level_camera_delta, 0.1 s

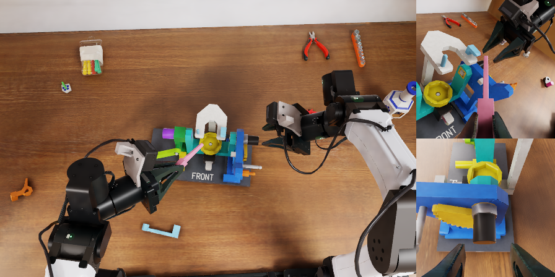R 145 751 300, -76 65 7, 8 -1 100, 37. L -58 670 198, 81 29 51, 58 -41 -70, 11. Camera 906, 1 93 36, 100 -1 0

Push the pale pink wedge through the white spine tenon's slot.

R500503498498500499501 L500500500500500500489
